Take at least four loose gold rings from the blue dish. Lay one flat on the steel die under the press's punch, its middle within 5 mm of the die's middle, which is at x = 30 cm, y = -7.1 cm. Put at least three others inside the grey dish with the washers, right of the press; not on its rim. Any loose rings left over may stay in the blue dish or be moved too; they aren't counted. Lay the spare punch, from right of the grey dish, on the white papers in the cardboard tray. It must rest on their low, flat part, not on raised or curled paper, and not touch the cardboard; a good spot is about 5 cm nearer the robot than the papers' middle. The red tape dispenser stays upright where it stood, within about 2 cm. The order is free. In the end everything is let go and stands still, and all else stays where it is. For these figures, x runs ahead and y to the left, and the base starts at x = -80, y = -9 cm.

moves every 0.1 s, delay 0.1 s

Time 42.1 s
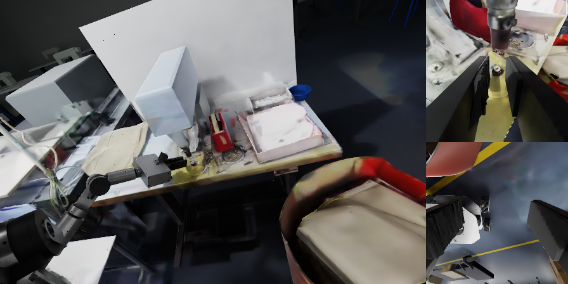C539 R625647239489598482591502458072e623622204 L433630388568548556564500423017e354611282 E530544

hold
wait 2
L499501500499499500500e501501500
L497505501497497502500e505504501
L494510503495494504500e509507503
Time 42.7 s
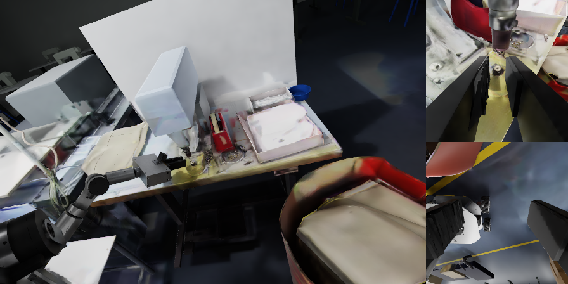C539 R625647239489598482591502458072e623622204 L432631388566549556565499424017e354611283 E530544

L489512506493491505500e513510505
L483513508491487506500e516512508
L477509512491482506500e519512509
L472506513492478506500e520512509
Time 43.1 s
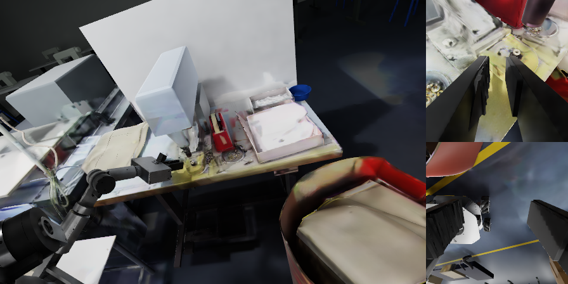C539 R625647239489598482591502458072e623622204 L425636391551562560578496437017e359615285 E530544

L468502514494476504500e521512509
L467497512495475502500e521511509
L467493509496474501500e519509509
L471491507499477500500e517507508
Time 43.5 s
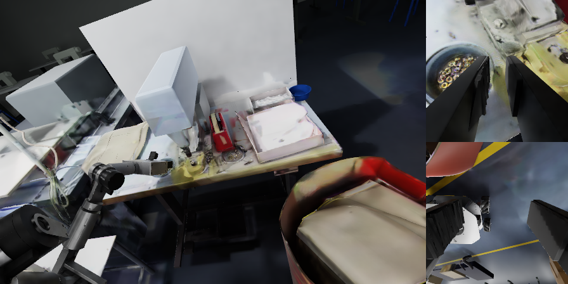C539 R625647239489598482591502458072e623622204 L410637396523571567596496471017e368619289 E530544

L478492504500483500500e513505505
L487495502500490500500e508503504
L496497501500496499500e503501501
hold
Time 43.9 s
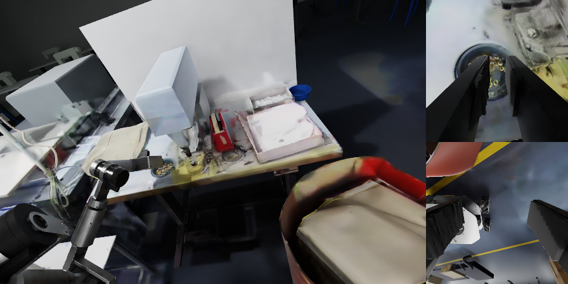C539 R625647239489598482591502458072e623622204 L402634398509571570600496492017e372622291 E530544

hold
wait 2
L497507503498495501500e506501505
L490517510494484503500e521504519
L488519514493477503500e532504528
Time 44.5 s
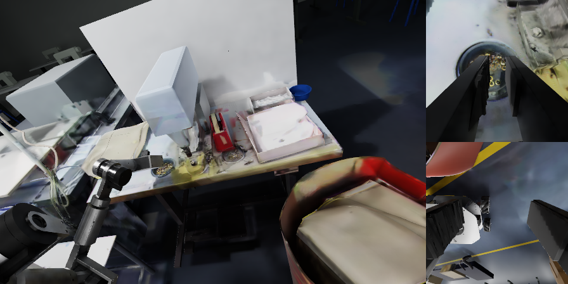C539 R625647239489598482591502458072e623622204 L400637398502573568600497500017e375622293 E530544

L494509511496482503500e527502523
L499501505499493501500e512500510
L501499502
hold
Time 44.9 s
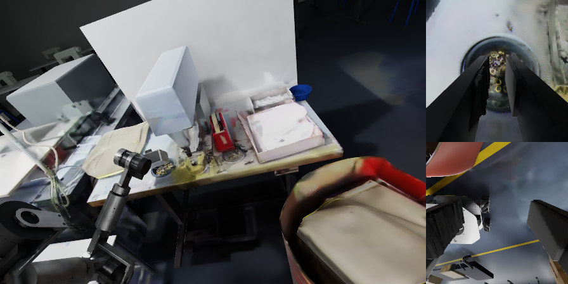C539 R625647238489598482590502457072e622622202 L401641403488577563598500519017e384623303 E530544

hold
hold
L500508500e500502496
L500524500e499505487
L500527498e499505485
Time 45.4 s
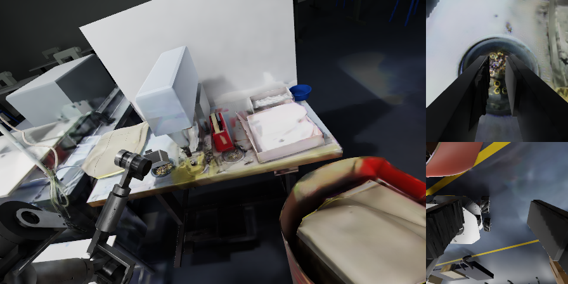C539 R625647239489598482591502458072e623622204 L398643402487576563598499520017e383623300 E530544

L499514497e500502493
L499503499
hold
hold
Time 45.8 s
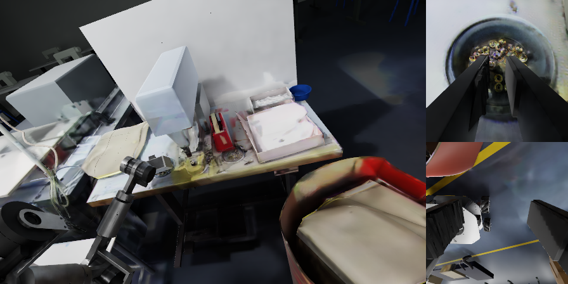C539 R625647239489598482591502458072e623622204 L398649401487577563598500521017e383624296 E530544

hold
L502503501
L504505502
L502507501
L499508500
L499505499
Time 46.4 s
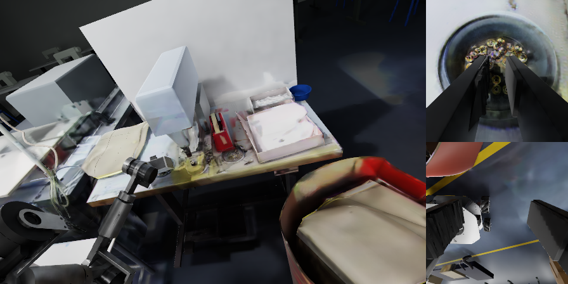C539 R625647239489598482591502458072e623622204 L399650402487577563598500521017e384625296 E530544

L500501499500500501495
L500500500500500500495
L500500500500500500494
L500500500500500500495
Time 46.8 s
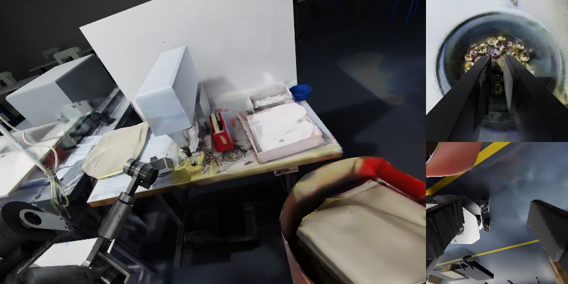C539 R625647239489598482591502458072e623622204 L398651402486576563598500521013e384625295 E530544

L500500500500500500495
L500500500500500500495
L500500500500500500495
L500500500500500500506
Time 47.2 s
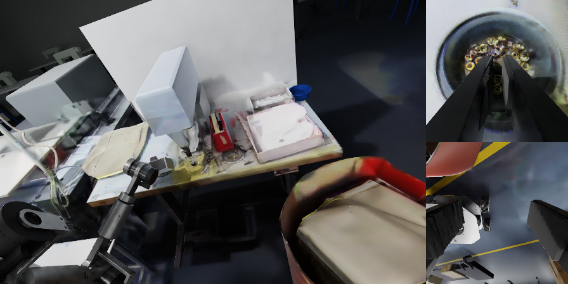C539 R625647239489598482591502458072e623622204 L398651402486576563598500521009e384625295 E530544

hold
L501496501
L502491501
L501488501
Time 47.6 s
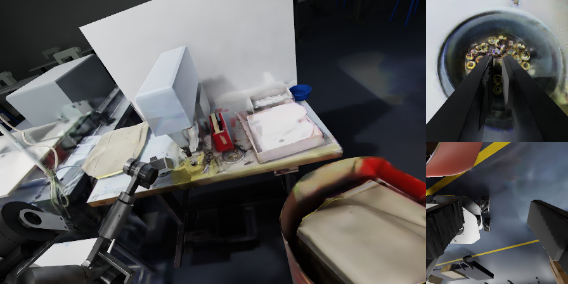C539 R625647239489598482591502458072e623622204 L398651402486577563598500521009e384625295 E530544

L500486501
L500486501
L501487500
L501493500
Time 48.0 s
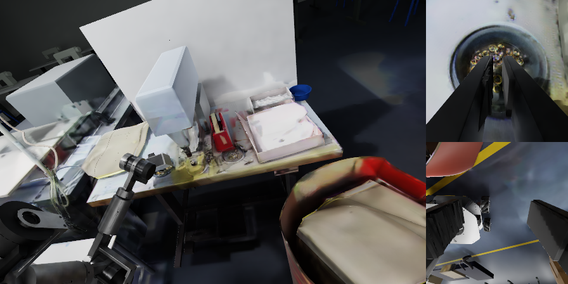C539 R625647239489598482591502458072e623622204 L399646402486577562598500521009e384624298 E530544

L500498501
hold
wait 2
L509499495500501501500e505502498
L532494484502503502500e518508492
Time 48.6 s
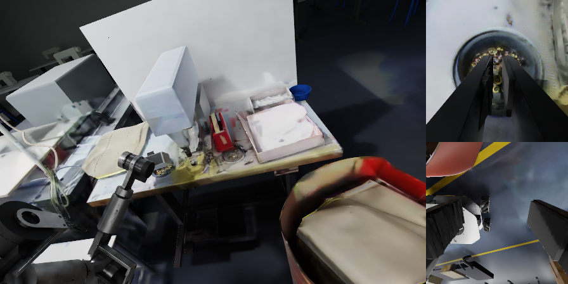C539 R625647239489598482591502458072e623622204 L399644402486577563598501521009e386624298 E530544

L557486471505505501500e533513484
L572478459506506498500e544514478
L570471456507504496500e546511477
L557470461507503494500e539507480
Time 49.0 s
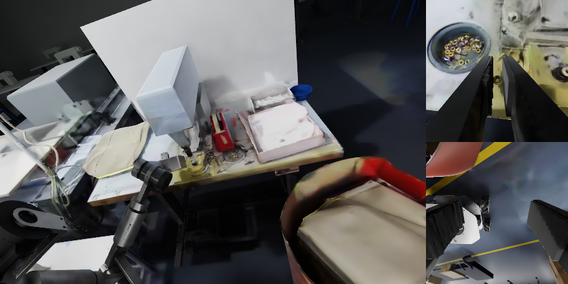C539 R625647238489598482590502457072e622622202 L425636389491571569599500513008e399628294 E530544

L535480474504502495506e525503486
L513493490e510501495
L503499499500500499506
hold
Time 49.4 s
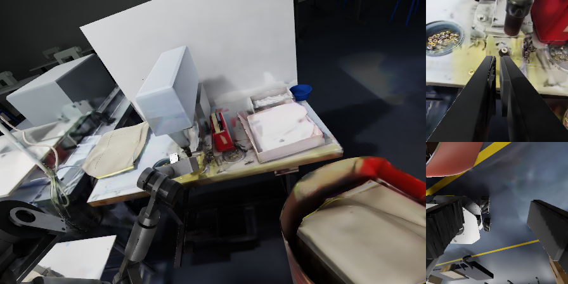C539 R625647238489598482590502457072e622622202 L438630380496569573599494511003e409630289 E530544

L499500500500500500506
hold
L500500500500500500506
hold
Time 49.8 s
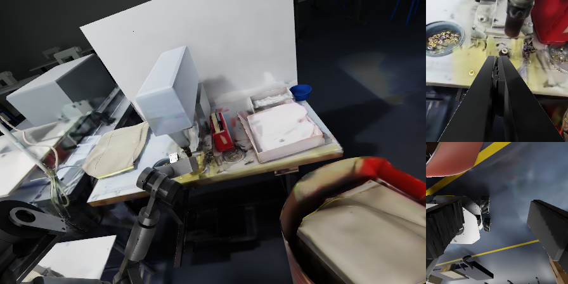C539 R625647238489598482590502457072e622622202 L438630380496569573599494511000e409630289 E530544

hold
L500500500500500500540
L500500500500500500540
L500500500500500500533
L500500500500500500517
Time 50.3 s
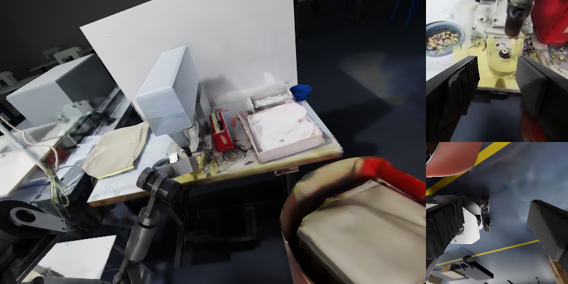C539 R625647238489598482590502457072e622622202 L438630380496569573599494511048e409630289 E530544

hold
hold
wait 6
L492507503498500501500e498500500
L474523508493501504500e494501499
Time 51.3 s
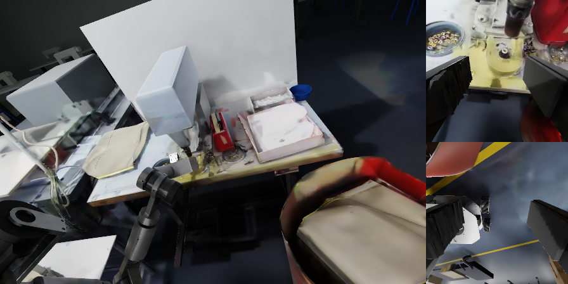C539 R625647238489598482590502457072e622622202 L438630380496569573599494511058e409630289 E530544

L461533510489501505500e492501499
L468527506491500503500e494501500
L486511502496499501500e497500500
L497502501
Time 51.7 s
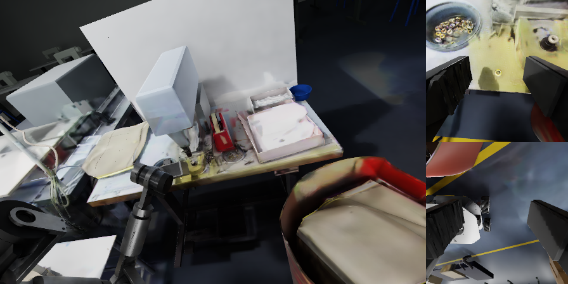C539 R625647238489598482590502457072e622622202 L425640383493576564599500510058e406631289 E530544

hold
hold
hold
L500500502500500500460
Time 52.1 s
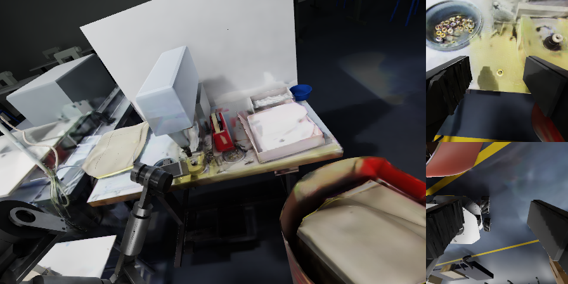C539 R625647238489598482590502457072e622622202 L425641384493577563599501510058e406630289 E530544

L501500504500500500460
L501500504501500500486
L501500504
L500500502
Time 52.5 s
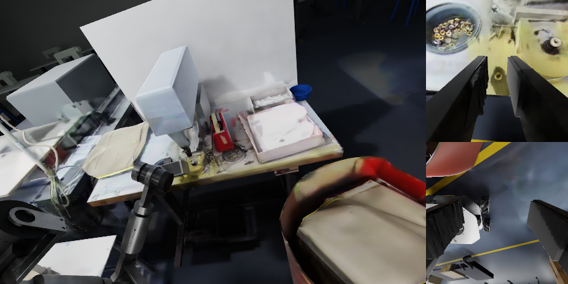C539 R625647238489598482590502457072e622622202 L425641385493577564599501510020e406630290 E530544

L501500502
L501500503
L501500503
L501500503
